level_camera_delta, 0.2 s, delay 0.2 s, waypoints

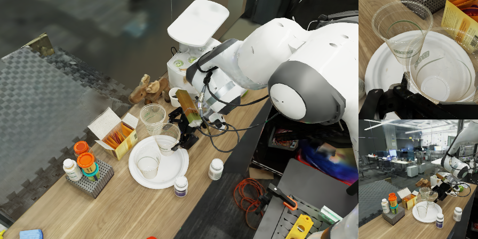R -40 886 565, -71 65 -27, -35 1 94, 82. Camera 978, 0 80 59, 100 0 0

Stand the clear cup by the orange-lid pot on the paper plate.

R499502501500499501499
